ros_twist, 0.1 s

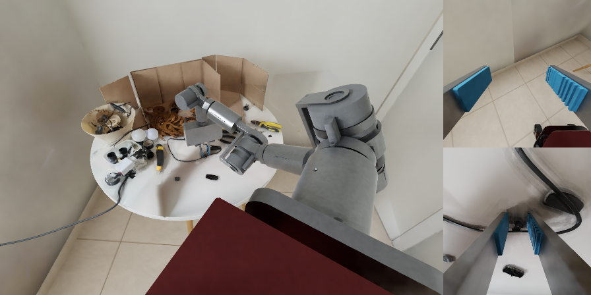R 408 -550 16, 0 0 -100, -61 -79 0, 25. L 462 366 -36, 75 -1 -66, 0 -100 2, 74. Base. Head -58 46. Camera 21 -65 682, 37 -59 -72, -85 -53 0

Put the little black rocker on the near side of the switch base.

right_twist: {linear: {x: 0.005, y: 0.018, z: -0.008}, angular: {x: 0.01, y: 0.01, z: 0.11}}
right_gripper: {position: 0.025}
left_twist: {linear: {x: 0.000, y: 0.000, z: 0.000}, angular: {x: 0.00, y: 0.00, z: 0.00}}
left_gripper: {position: 0.074}
cmd_vel: {linear: {x: 0.000, y: 0.000}, angular: {z: 0.00}}
head: {pan: 0.00, tilt: 0.00}
